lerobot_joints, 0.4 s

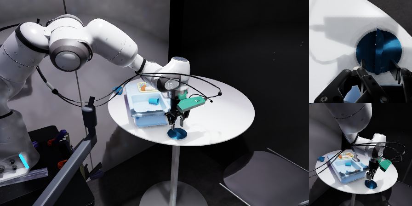R joints -41 47 27 -89 -25 131 -90, 670 -223 43, 2 0 -100, -100 8 -2, 50. Camera 39 -903 673, 51 71 -48, 81 -58 0
{"j1.pos": -40.5, "j2.pos": 47.4, "j3.pos": 26.8, "j4.pos": -89.3, "j5.pos": -25.1, "j6.pos": 131.4, "j7.pos": -90.0, "grip.pos": 57}

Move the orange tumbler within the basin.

{"j1.pos": -44.2, "j2.pos": 34.8, "j3.pos": 30.3, "j4.pos": -103.3, "j5.pos": -22.4, "j6.pos": 137.0, "j7.pos": -85.0, "grip.pos": 80}
